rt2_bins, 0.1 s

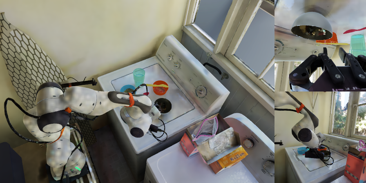R 599 23 122, 66 58 -48, -69 72 -7, 35. Camera 187 -542 1178, 27 53 -80, 89 -46 0

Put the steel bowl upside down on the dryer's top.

0 128 128 128 127 127 128 153
